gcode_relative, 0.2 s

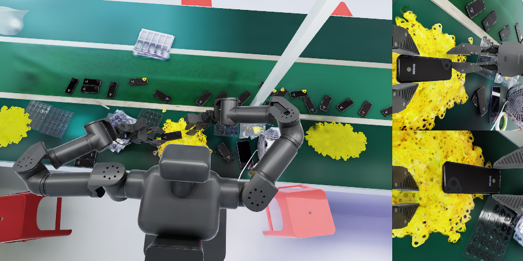R 333 19 41, -13 51 -85, 96 26 1, 20. L 269 147 100, 16 -70 -70, -96 -26 4, 46. Camera -15 -39 1178, 30 1 -96, 8 -100 1

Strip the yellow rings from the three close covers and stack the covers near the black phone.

T1 G91 G1 X0.6 Y-0.1 Z3.9 A0.1 B-0.2 C-0.1 S33.5
T2 G91 G1 X0.0 Y0.0 Z0.0 A0.0 B0.0 C0.0 S0.0
